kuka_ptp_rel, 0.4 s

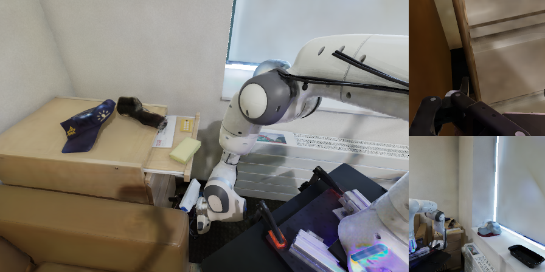R joints 4 99 11 -82 143 120 -5, 512 270 -290, 66 63 -41, 64 -76 -14, 89. Camera 61 409 485, 63 -45 -63, -53 -84 6

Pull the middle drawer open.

PTP_REL {A1 0.79, A2 -0.08, A3 -1.05, A4 1.67, A5 0.00, A6 0.82, A7 1.88}
GRIP(88.7)
